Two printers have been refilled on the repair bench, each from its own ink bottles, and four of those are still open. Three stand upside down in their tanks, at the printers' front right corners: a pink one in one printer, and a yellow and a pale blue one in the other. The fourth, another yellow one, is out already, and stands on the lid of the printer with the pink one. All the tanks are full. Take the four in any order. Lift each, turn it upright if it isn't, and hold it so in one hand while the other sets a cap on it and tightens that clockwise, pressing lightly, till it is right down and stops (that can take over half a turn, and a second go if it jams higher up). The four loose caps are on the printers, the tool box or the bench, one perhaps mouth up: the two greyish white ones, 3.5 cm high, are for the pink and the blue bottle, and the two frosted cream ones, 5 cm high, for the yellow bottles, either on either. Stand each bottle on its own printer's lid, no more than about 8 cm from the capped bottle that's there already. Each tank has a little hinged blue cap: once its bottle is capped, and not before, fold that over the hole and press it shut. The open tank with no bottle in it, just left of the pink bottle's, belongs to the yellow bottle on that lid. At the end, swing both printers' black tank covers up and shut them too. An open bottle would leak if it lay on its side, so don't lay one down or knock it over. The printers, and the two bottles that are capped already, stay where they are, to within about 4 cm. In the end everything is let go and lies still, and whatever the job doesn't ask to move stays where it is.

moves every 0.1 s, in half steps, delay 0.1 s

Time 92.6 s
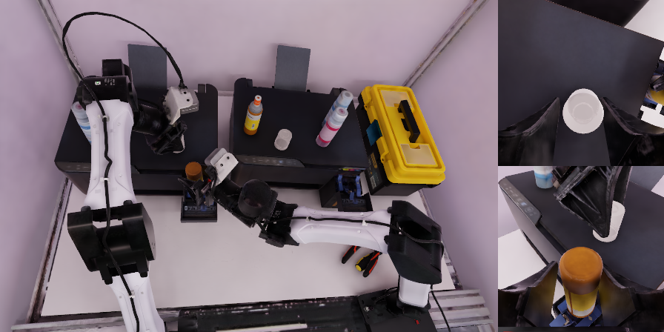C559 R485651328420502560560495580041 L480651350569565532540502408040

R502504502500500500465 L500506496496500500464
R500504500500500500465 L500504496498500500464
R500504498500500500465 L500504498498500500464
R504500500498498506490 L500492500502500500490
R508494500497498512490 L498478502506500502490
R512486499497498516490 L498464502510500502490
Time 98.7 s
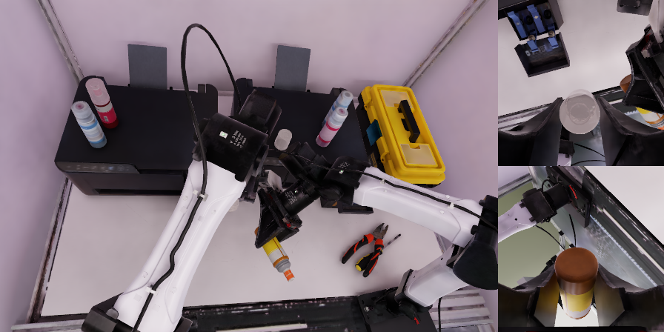C559 R530657286435561455566575507035 L512633306507594535599499483037

R584524422372518423490 L529492445524436503490
R577518436374522424490 L531488447528440497490
R571508447378526424490 L531484447532442494490
R560494459387528430490 L535482450535448488490
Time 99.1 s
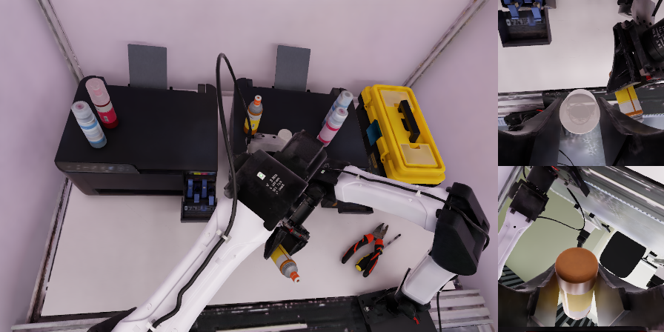C559 R538665281448555435583549474035 L521631295498591542600500504037

R550486466395530437490 L537478450539452484490
R541478474407528445490 L534478454539454478490
R533476480414526452490 L534476458541454474490
R525474481430522462490 L530482465542454470490
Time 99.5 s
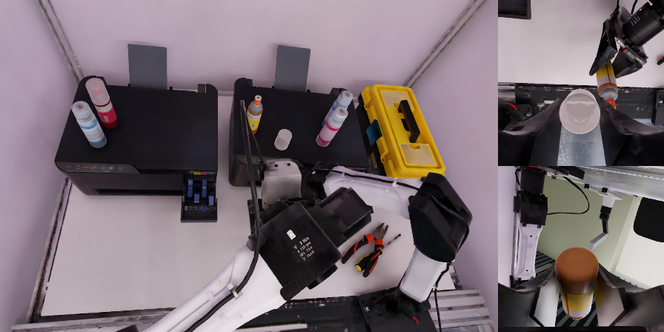C559 R542669280451544425587519455035 L530628283500584554598490516037

R521476483439518469490 L525486471544454470490
R519470479449514475490 L521498483543454472490
R517468481453512478490 L518502495545454472490
R517468481455512480490 L510508506543456478490
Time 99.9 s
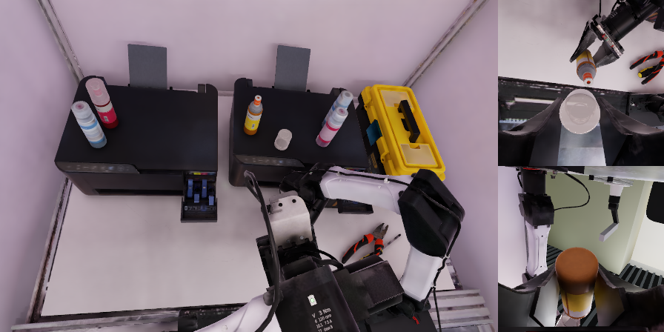C559 R543670280451540423586509450035 L536627274503576564594476525037

R517466481457512480490 L505510514543460482490
R517466481457512480490 L503506518535468486490
R517468481457510480490 L503506518528478491490
R515468481459510480490 L499502520522484497490
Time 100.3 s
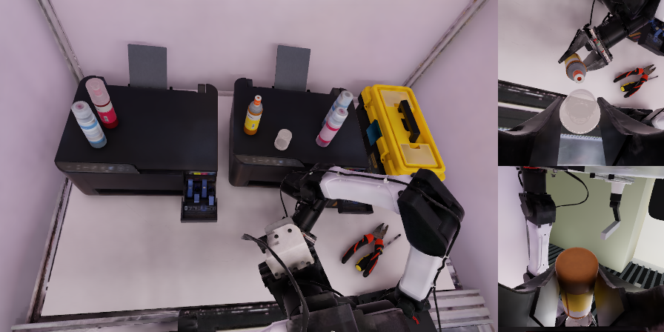C559 R544670280450538422586507449035 L540630271500566575586461534037

R511470483465508482490 L495504520518488503490
R511474485473506487490 L495504520516492505490
R509478488481504489490 L493506520514494507490
R506482492487502489490 L493506518514494509490
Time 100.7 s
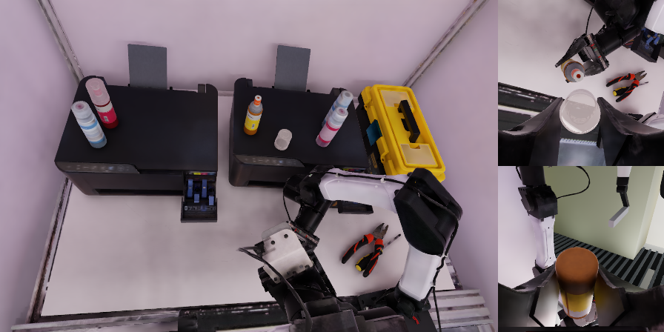C559 R545668279449531420584498445035 L540629272499564577583457536037

R506488494492500492490 L493504518514494509490
R506494496496498494490 L495502516512496507490
R504496496 L495502512508498506490
L496500508506498504490
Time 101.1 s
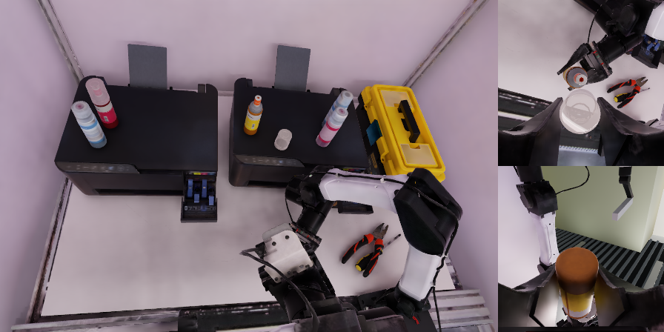C559 R545666278449528419583491445035 L540630273496561579583458536037

L498498504
hold
hold
hold
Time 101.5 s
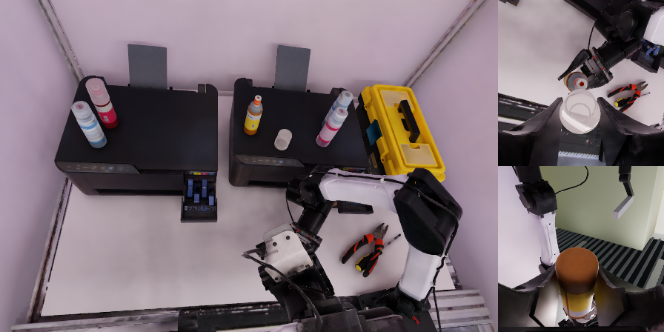C559 R545666277450528418583490445035 L539630274495559581583458536037

hold
L500498508498496500490
L497496520498492498490
L496498530498488498490
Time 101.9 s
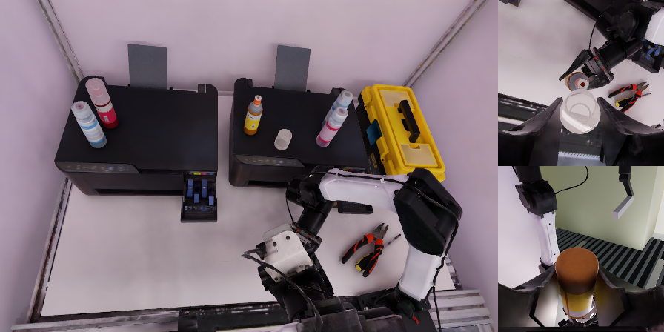C559 R545666277450528418583490445035 L539630274494559581584459536037

L496496538498484498490
L500502536498486500490
L504506530498488502490
L507512522498492504490
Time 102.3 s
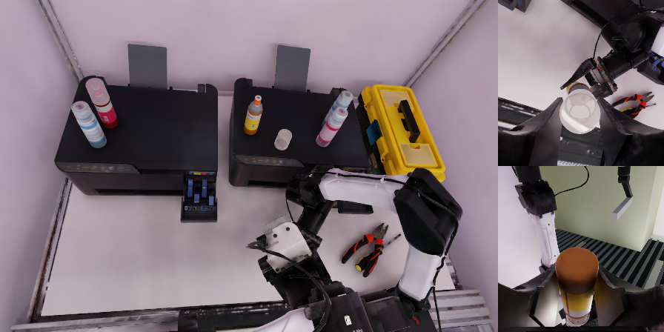C559 R545666278450529418583491445035 L538632279487559580583462542037

L509514516496494504490
L509516514496496504490
L511516513496496504490
L511516513496496504490
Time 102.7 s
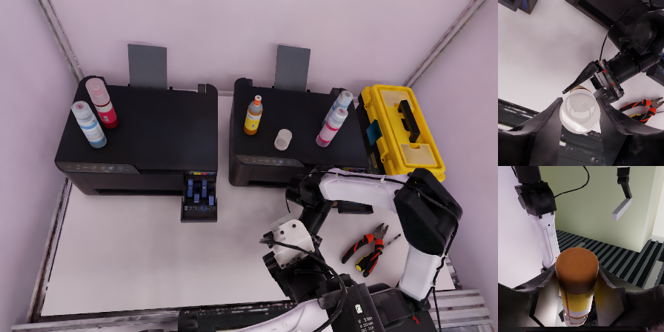C559 R545666278450529418583491446035 L539636280482559578584467544036

L511518511496498506490
L511516511496498504490
L509514510498498504490
L506510508
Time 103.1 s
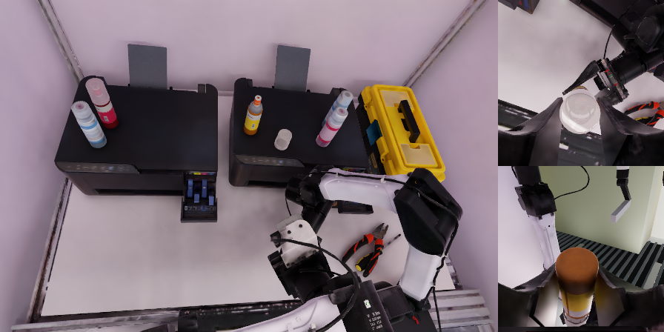C559 R545667278450530419584492446035 L541640281479559578585471544036

R498496500 L504506508
R498496500 L500500508
L498496506
L498496506
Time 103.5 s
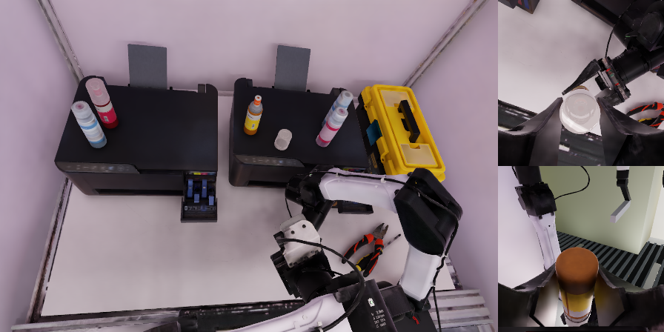C559 R545667278450530419584493446035 L542641281478559578585473545036

L498496506
L500496506
L500496506
L500496504
L500496502
R504502498 L502496500
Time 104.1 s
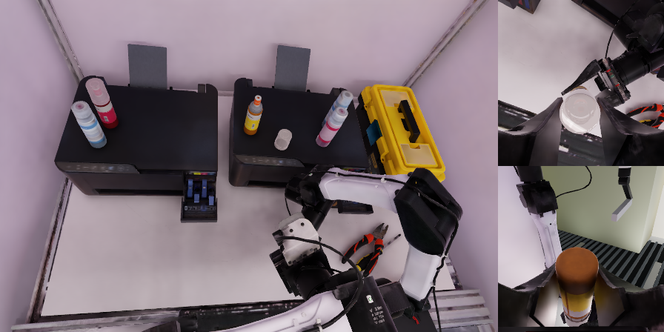C559 R545666278449529419583492445035 L541641282478560577585473546036

R504502498 L502496500
R502502498 L502496500
R502502498
R502502498
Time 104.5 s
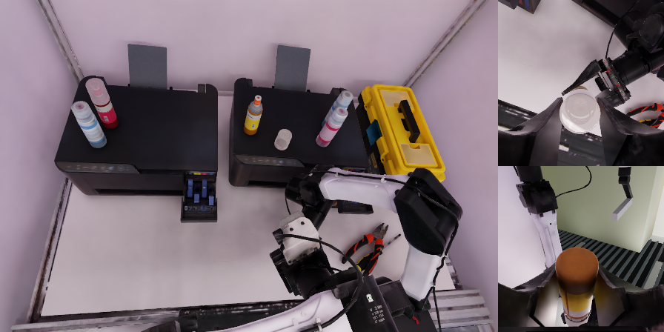C559 R545666278449529419583492445035 L541641282478560577585473545036

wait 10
L504510502498500498490
L508520504
L512526507496502496490
L514534507
L516534509500510498490
L520530507502516498490
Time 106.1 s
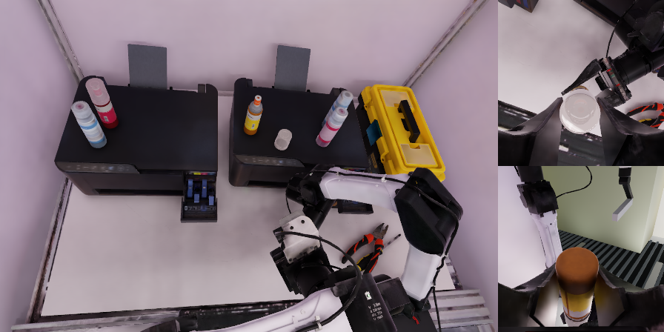C559 R546666279449530419583492445035 L542642283478560577585473545036

R498498496 L524524509506530500490
R494492496494502502490 L527518511510540502490
R494492496496502504490 L533516512514554505490
R494492496496502504490 L537512512516564507490
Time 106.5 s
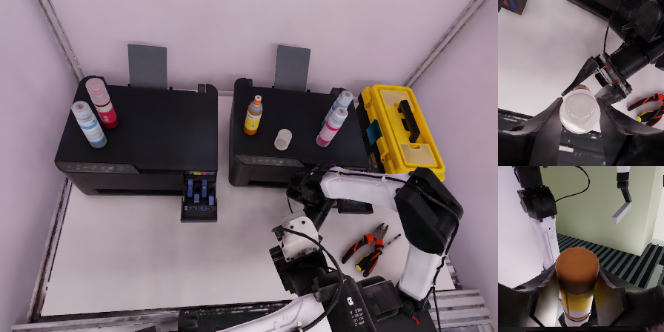C559 R546667279451532419583491445035 L543643283489559580590473533036

R494492496496502504490 L541510512521576511490
R492490496496502506490 L544506510523584513490
R494490496496502506490 L542506508525594515490
R494490496496502506490 L540506504527602519490
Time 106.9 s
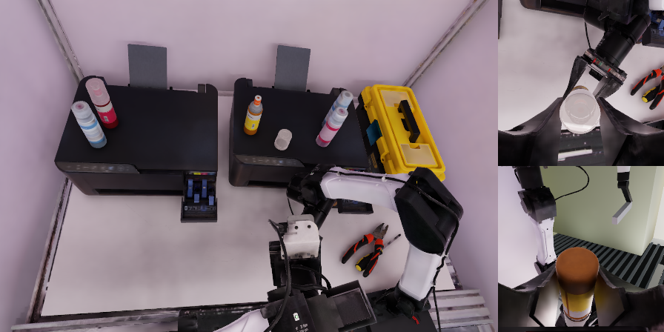C559 R546668279451532419583490445035 L544643283514551585597475499036

R494490496498500506490 L538508498529610521490
R494490496498500506490 L534512492531616526490
R494492496498500506490 L533518484533620526490
R496492496500500506490 L529524477533622526490
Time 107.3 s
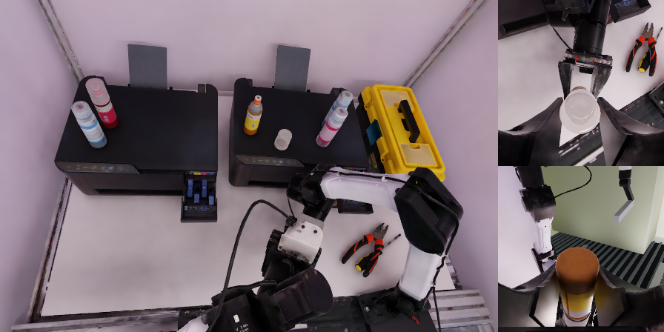C559 R546667279450531419582489445035 L545642283548544576587484454036

R496494496 L525522471535622526490
R496494494 L522520467535622526490
R498496494 L514520463533622524490
R498498496 L508522458533622522490
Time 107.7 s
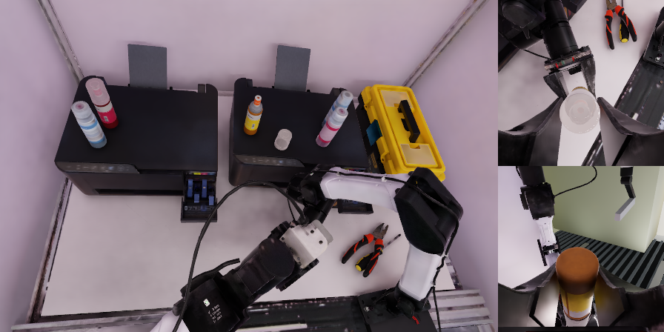C559 R545667279449530419582489444035 L546642282576542549554499416036

L504522456531620520490
L496522454529618519490
L492522454525614517490
L486522453521610515490
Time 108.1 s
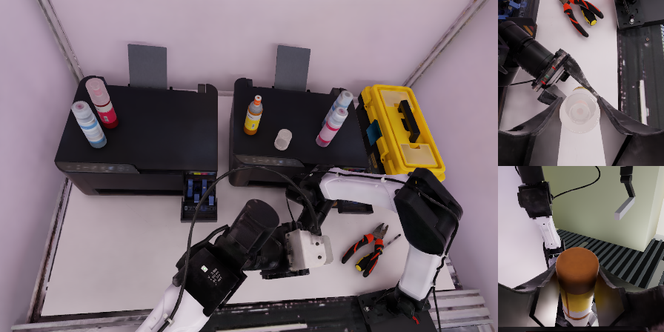C559 R545666278449529419582490444035 L547643280588546512506514401036

L484518457519600511490
L482514459518592509490
L484514467518580507490
L483512473516570507490
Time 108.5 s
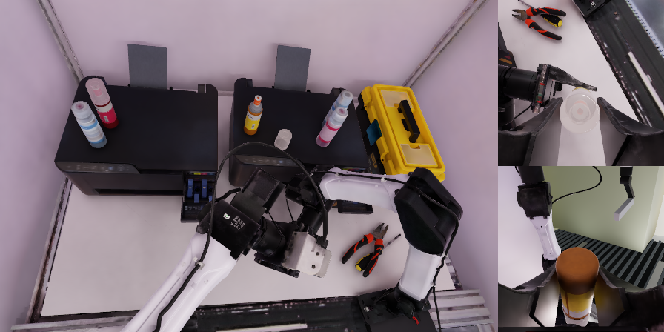C559 R545666278449529419583491444035 L547643278582553478461522411036

L485512481514556505490
L489510487510546502490
L494512496508532500490
L498514502504522500490
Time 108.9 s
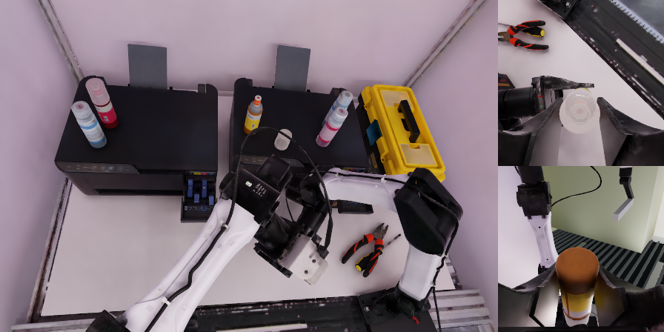C559 R545667278449529419583491445035 L546644277572558462439526425036

L498514502502514498524
L500512504502508498524
L500512504502504498523
L504504496
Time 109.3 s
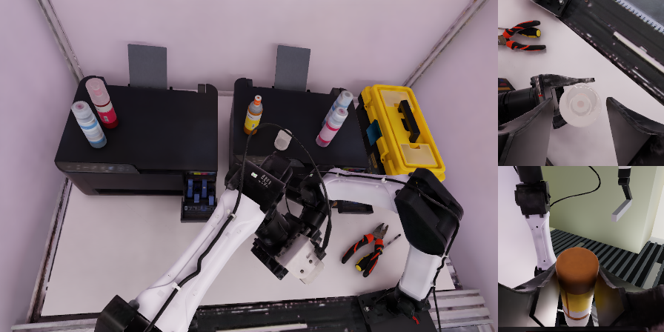C559 R545666278449529419584494445035 L545645279568561460434528430058

R500504504496502494490 L508498490494504494500
R500504504494502494490 L509498488492504492500
R500504504494502494490 L509496486492504494500
R500504504494502494490 L510496491490496492500
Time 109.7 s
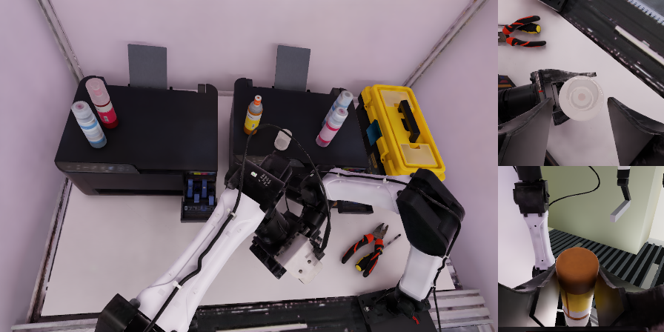C559 R545666278449530419584494446035 L545646280568562461433529431059

R500504504496502496490 L514498495489488489500
R500504504 L516496501487476489500
R498506504 L514492507487464489500
R498506502 L513476511489450485500
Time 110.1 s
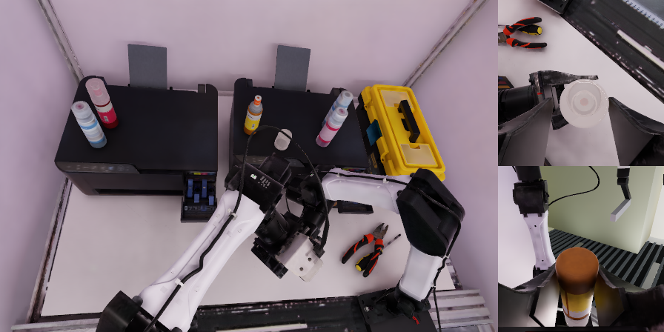C559 R546666277450529419584493446035 L547648280571559461437528427059

R498504502 L515466515489440481500
R498504502 L515462517485428479500
R498504502 L517460521481418477500
L513464525475406477500
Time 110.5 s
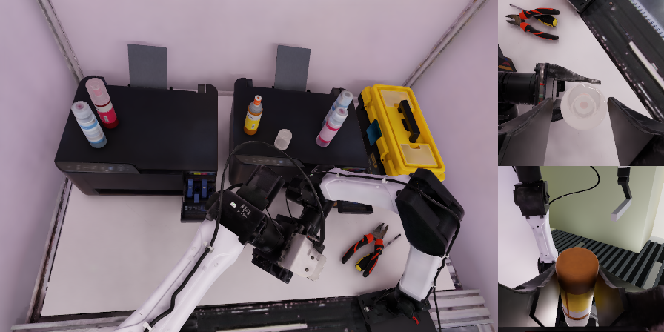C559 R545666278450529419583492445035 L546646280582554478460526412059

L511466527473396477500
L507468528471388477500
L502472534471382475500
L494476540471376475500
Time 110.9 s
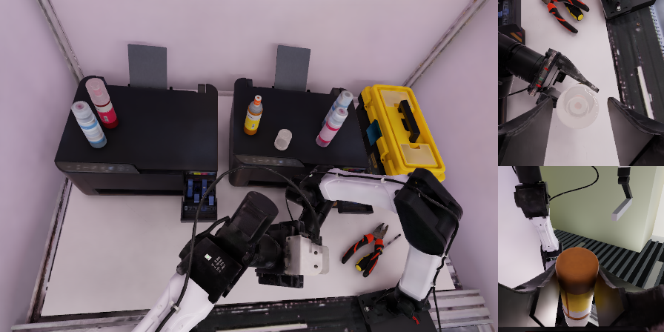C559 R545666278450529419583491445035 L546645279587548509501516401059

L488482543473372475500
L482478543475372473500
L476472545479374471500
L474474543483382471500
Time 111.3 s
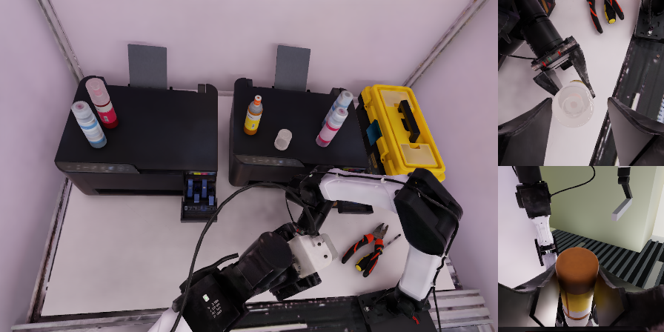C559 R545666278450529419583491445035 L546645279576548543548502412059

L472474539487392473500
L476474533491408476500
L483470529495422478500
L493466526499442480500
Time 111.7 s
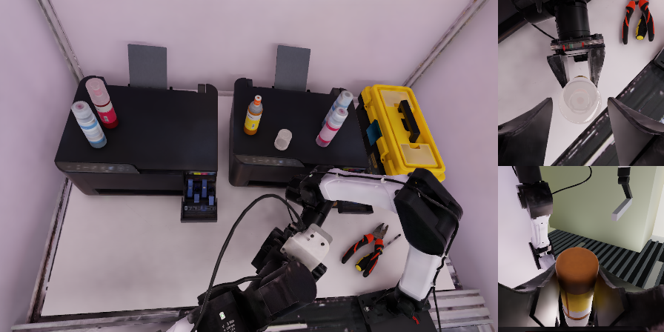C559 R545666278450529419583491445035 L545646280555550566579493439059

L499468522503458482500
L499468518505472484500
L499468516507480484500
L501466514509484486500
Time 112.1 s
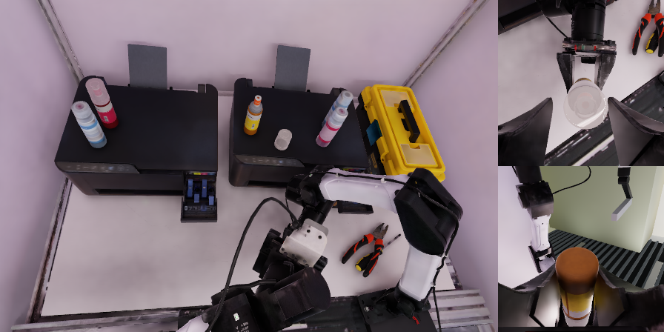C559 R545666278450529419583491445035 L544646281546551573587490452059

L503466512509486486500
L503466512509488486500
L503468510509490488500
L503474510506492490500
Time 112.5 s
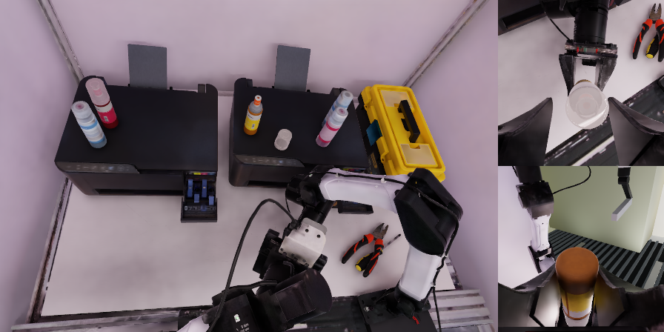C559 R545666278450529419583491445035 L544645282544550575589489455059

L504480506506496492500
L504486504504498494500
L502494502
hold
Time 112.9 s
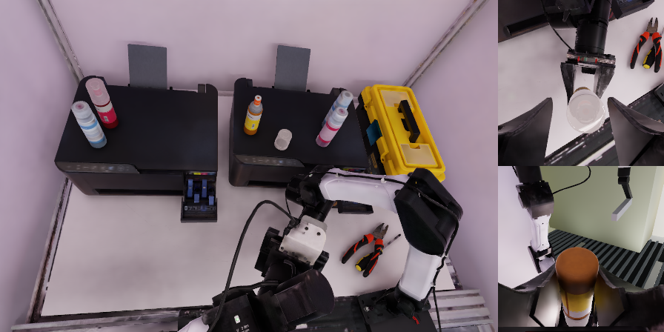C559 R545666278450529419583491445035 L544642283543546578590487458059

hold
hold
L498504498
L498504498
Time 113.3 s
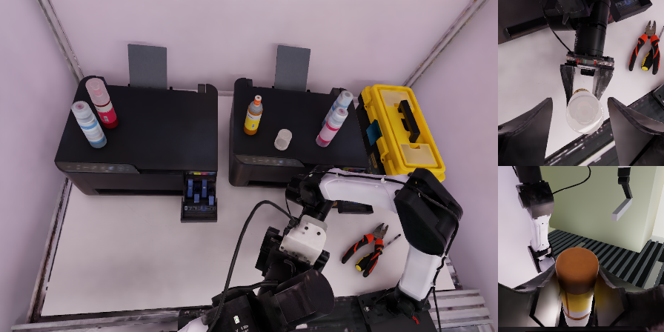C559 R545666278450529419583491445035 L544641283543545578590486458059

L500506498
L500506498
L500506498
L500506498
L500506498
L500506498
L500506498
L500506498
L500506498
L500506498
L502508498
L506508496498502504500
L504510498498502504492
L504510498498502504492
L502508498498500504486
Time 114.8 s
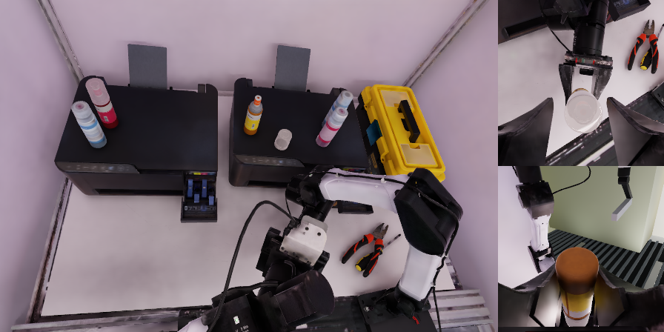C559 R545666278450529419583491445035 L545642283544545578589486457055

L502508500498500504491
L500508500498500504494
L500506500
hold
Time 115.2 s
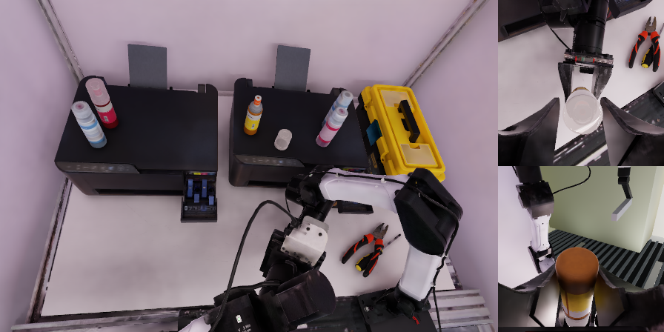C559 R545666278450529419583491445035 L545643283544546577589487457044

hold
L500496500500500498460
L502496500500500498460
L498496502502498500464
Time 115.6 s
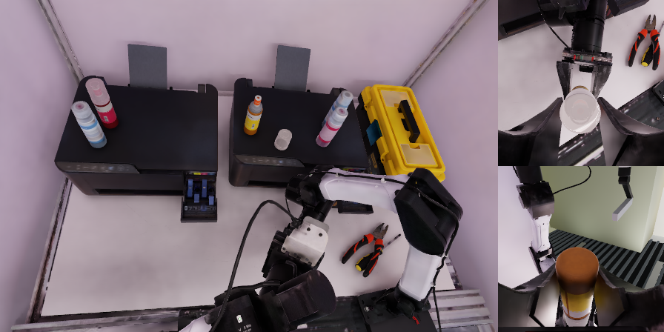C559 R545666278450529419583491445035 L545643282544547576589487457037

L498496502502498500464
L498496502502498500464
L502502504502500500490
L504510506504502500490
L508512506506512502490
L510514504508520504490
L514516501512540507490
L516516495514556509490
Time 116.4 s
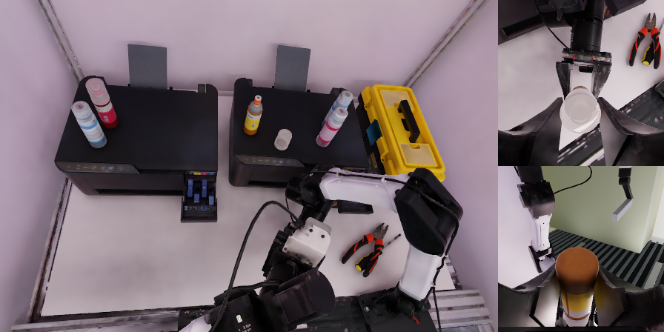C559 R545666278449529419583492445035 L546643283546546576588490453037

L519516489517576511490
R502498496 L500500500500500500490
R502498494 L500500500500500500490
R502500494 L498502502498490500490
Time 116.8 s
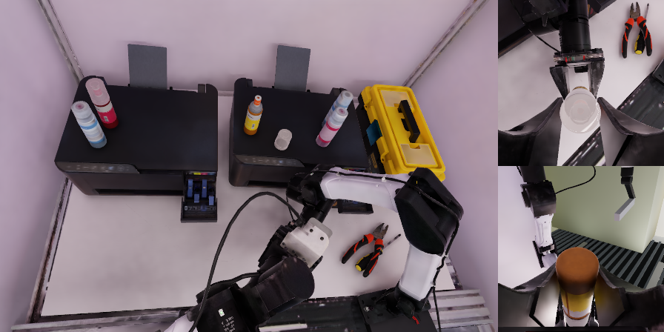C559 R545666279448529419583492444035 L546643283558544569578493438037

R500498496 L496500506498494496490
L498500504
L498500504
L494492502
L490482499
L488474497
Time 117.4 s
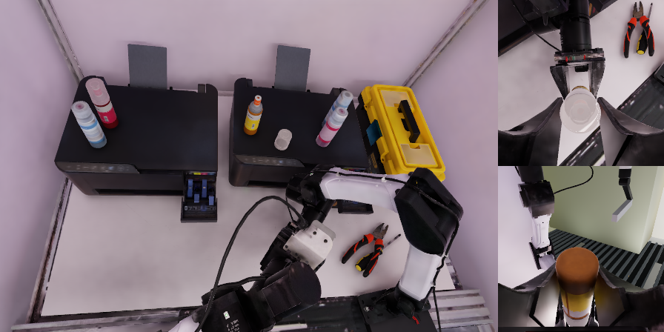C559 R545666278449529419583493445035 L546643282556545569579494440037

L486468497
L488470499
R504506506 L488474501
R504508508 L492482504
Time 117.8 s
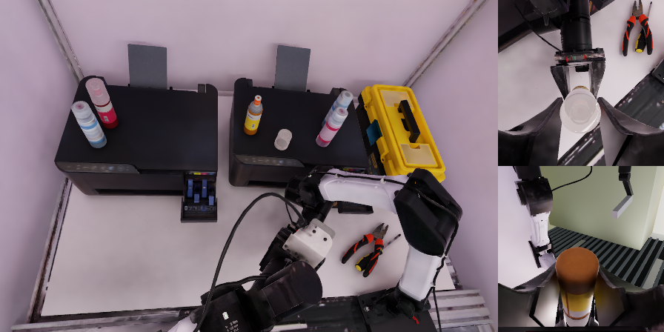C559 R545665277449527418583491445035 L546642282556547569580492440037

R504508506 L496488506
R504508504 L498488504510522501490
R504508504 L498488500514544505490
R504508504 L500486498520564507490
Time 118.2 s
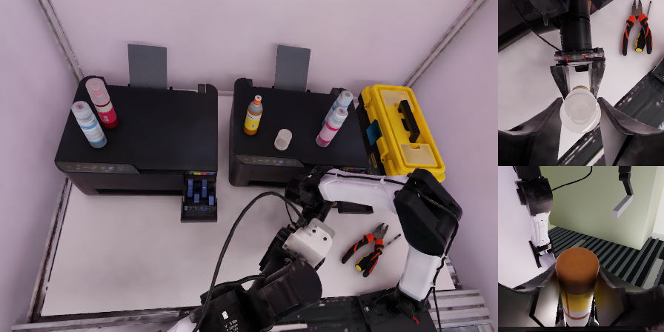C559 R545665277449527418583491445035 L545642282557547567579492439037

R506510500506498498490 L500500500500500500490
R506512494508494498490 L500500500500500500490
R508516490510492499490 L500500502500490500490
R504508494506494500490 L496492508
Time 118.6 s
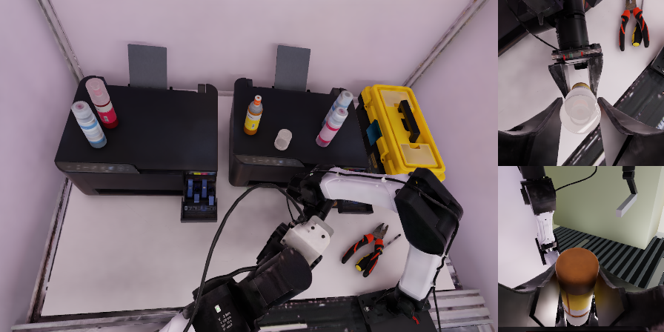C559 R545665279448528419582490444035 L545642282561547563574493433037

R502504496 L498490506
R502504496 L498490506
R502504498504498502528 L498490506
R502504498504498502528 L498490506
R502504498504498502527 L498490506
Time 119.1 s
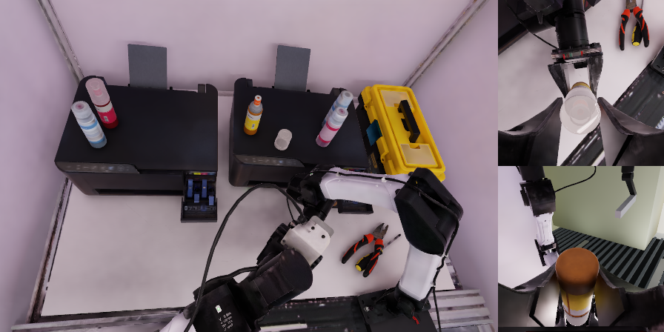C559 R545666278449529419583490445047 L545643282561548563574493433037

R496494500 L502484506502500492490
R492488502492504502500 L508480506504500490490
R492488502492506502500 L508480504504502490490
R492488502492506502500 L510480502504502492490
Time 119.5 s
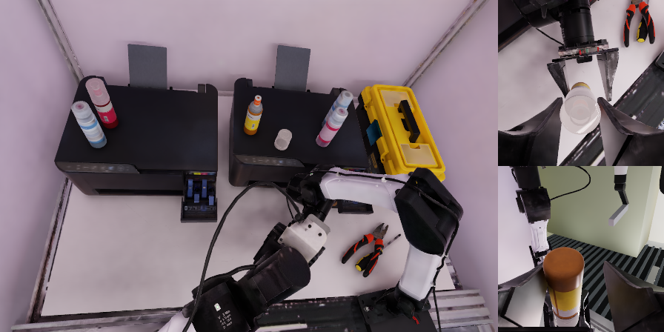C559 R546668278451532419584493447062 L544644283559550563575494434037

R492488502492506502500 L504472498502502494490
R494490502492504500500 L496468494
R496492500494504500500 L487452489498500500490
R498496500 L479438487
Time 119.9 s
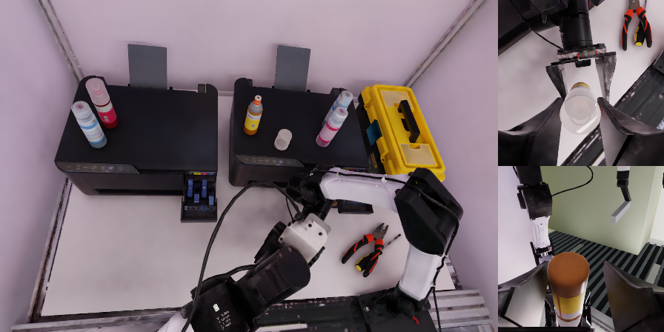C559 R546667278450530419584493445062 L544642283560548564575493434037

L466424490494496500490
L458422494492494500490
L439428517490484501490
L426434536490476501490
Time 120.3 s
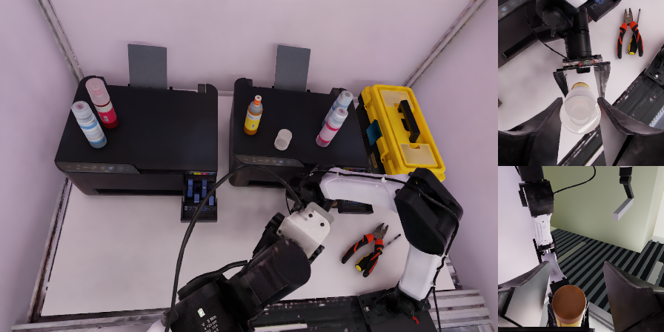C559 R545666278449529419583492445062 L540628283560545566576491436037

R502502496504496500500 L408452571490462507490
R502500494508494502500 L399468595489452513490
R502498490516488507500 L394492609487448519490
R505496488523484511500 L392506613483448523490
